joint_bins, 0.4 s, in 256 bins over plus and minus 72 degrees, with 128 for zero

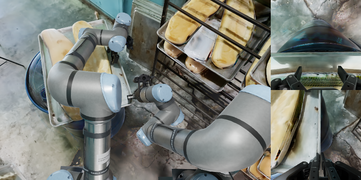R joints -45 -106 -137 3 95 29, 444 10 40, 30 41 -86, 34 -89 -31, 8. L joints -96 -134 -73 -72 108 64, 699 157 25, -11 32 -94, -95 -33 0, 88. Camera 42 -4 1005, 42 0 -91, 2 -100 1

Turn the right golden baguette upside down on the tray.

128 128 128 128 128 128 0 130 130 124 131 128 130 255
